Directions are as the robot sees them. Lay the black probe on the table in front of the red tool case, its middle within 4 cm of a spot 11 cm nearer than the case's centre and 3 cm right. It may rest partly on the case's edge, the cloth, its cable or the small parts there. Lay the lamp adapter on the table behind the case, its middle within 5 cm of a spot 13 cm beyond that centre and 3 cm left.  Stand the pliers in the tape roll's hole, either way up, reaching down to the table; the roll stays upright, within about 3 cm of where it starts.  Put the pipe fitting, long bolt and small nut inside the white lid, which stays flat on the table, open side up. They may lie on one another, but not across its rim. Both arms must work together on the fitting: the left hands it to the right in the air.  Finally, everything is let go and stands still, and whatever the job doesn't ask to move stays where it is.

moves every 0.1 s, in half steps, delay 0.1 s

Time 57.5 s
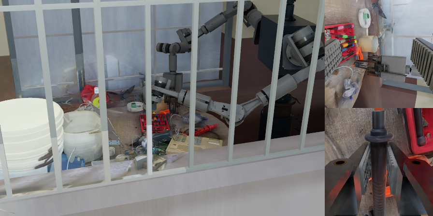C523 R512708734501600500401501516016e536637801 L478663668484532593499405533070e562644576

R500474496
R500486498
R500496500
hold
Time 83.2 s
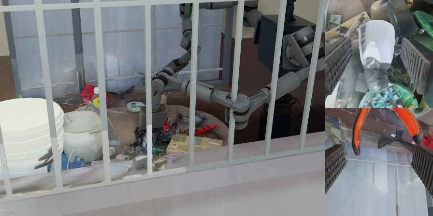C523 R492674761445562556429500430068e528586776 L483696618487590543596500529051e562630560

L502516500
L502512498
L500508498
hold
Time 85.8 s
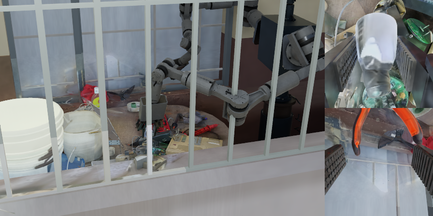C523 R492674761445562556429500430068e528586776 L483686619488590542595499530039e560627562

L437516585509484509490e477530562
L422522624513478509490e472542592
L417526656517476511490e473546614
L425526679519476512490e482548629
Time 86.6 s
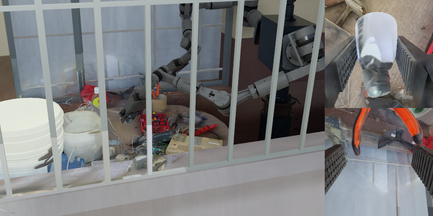C523 R492674761445562556429500430068e528586776 L455695682459575552580501560039e555642604

L512512625512494503490e517516584
L512508577506498500490e512508551
L508504531e504502520
L502500504
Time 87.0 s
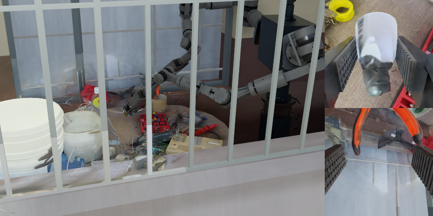C523 R492674761445562556429500430068e528586776 L457697700458571556579498562039e557644618

hold
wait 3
L498512500
L498524500
L500528498
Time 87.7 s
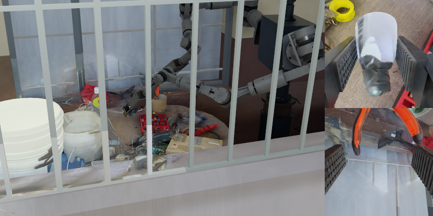C523 R492674761445562556429500430068e528586776 L457699699457571555578499562039e558644619

L500528500
L500528502
L500518500e497498492
L500518500e497496490
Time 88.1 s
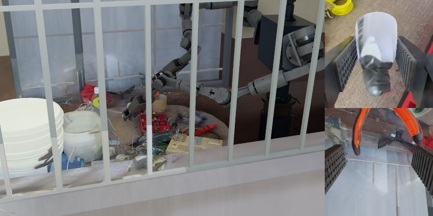C523 R492674761445562556429500430068e528586776 L457704701458571556579498562039e558645620

L496526496
L498528498
L500528500
L500528502
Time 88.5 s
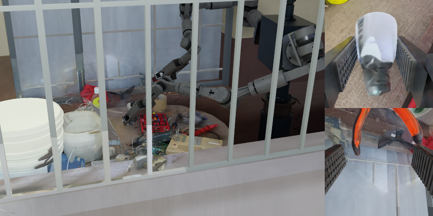C523 R492674761445562556429500430068e528586776 L456710699457571556578499562039e558644621

L500514502
L500512500
L500514500
L502512500e496496494
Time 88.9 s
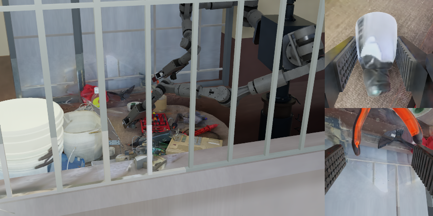C523 R492674761445562556429500430068e528586776 L456714699457571555578499562039e558644622

L500510500e497496492
L500508498498500502521
L500500500500500500521
L500500500500500500520
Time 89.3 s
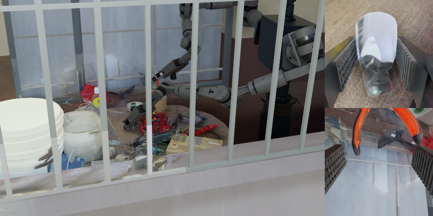C523 R492674761445562556429500430068e528586776 L456715700457571556578499562049e558644622

L500500500500500500510
hold
hold
hold
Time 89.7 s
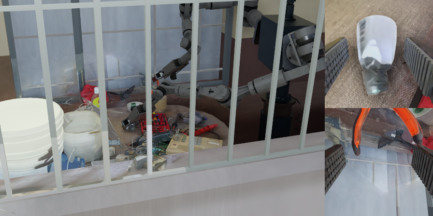C523 R492674761445562556429500430068e528586776 L456715700457571556578499562057e558644621

hold
L502490494
L505480490
L505478488
L507476489
L507476487
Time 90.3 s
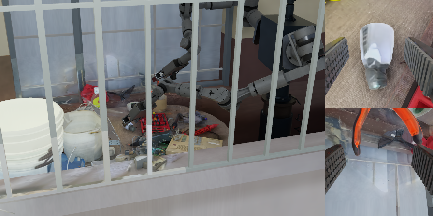C523 R492674761445562556429500430068e528586776 L457709698457571556579499562057e558645617

L505478486
L503488492e494494473
L504486494e494494471
L505480486
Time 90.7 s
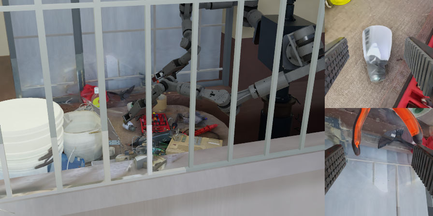C523 R492674761445562556429500430068e528586776 L459706696457571556579499562058e557645611

L505476486
L507476489
L507476489
L505476488
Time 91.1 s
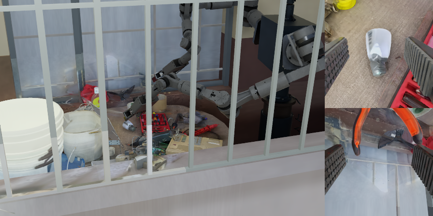C523 R492674761445562556429500430068e528586776 L460700694457571556579499562058e557644607

L503486492
L500498498
hold
Le497496492
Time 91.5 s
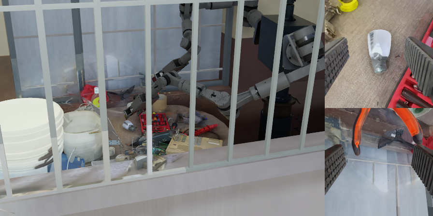C523 R492674761445562556429500430068e528586776 L460698693457571556579499562058e557644605

Le497496492
hold
hold
hold
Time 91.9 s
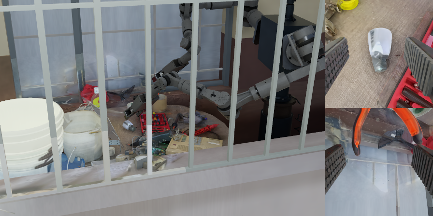C523 R492674761445562556429500430068e528586776 L460699693457571556578499562058e557644604

hold
hold
hold
hold
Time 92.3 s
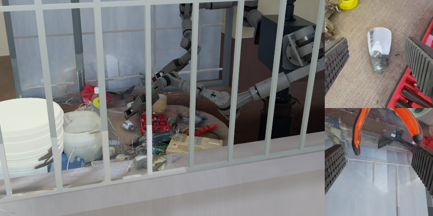C523 R492674761445562556429500430068e528586776 L460699693457571556579499562058e557644604

hold
hold
hold
hold
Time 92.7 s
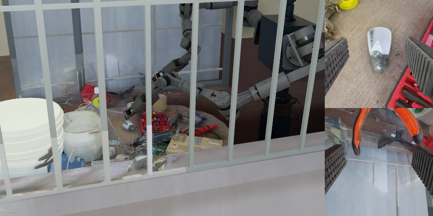C523 R492674761445562556429500430068e528586776 L460699693457571556579499562058e557644604

hold
hold
hold
hold
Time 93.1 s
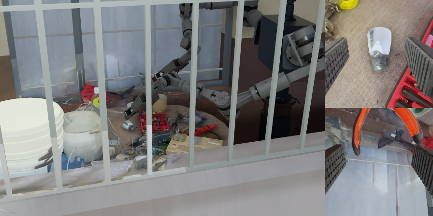C523 R492674761445562556429500430068e528586776 L460699693457571556579499562058e557644604

hold
hold
hold
hold
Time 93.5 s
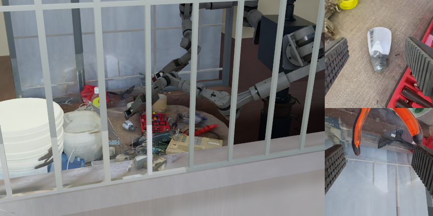C523 R492674761445562556429500430068e528586776 L460699693457571556579499562058e557644604

done
